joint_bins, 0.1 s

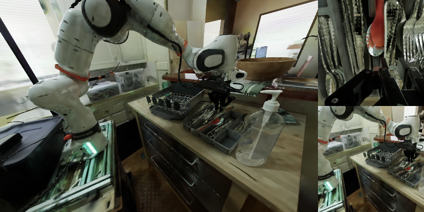R joints -14 36 -4 -90 6 131 -27, 693 -202 88, 9 1 -100, -11 99 0, 20. Camera 215 -554 383, 30 85 -43, 92 -38 -11

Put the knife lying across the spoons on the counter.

128 130 128 128 128 130 128 61
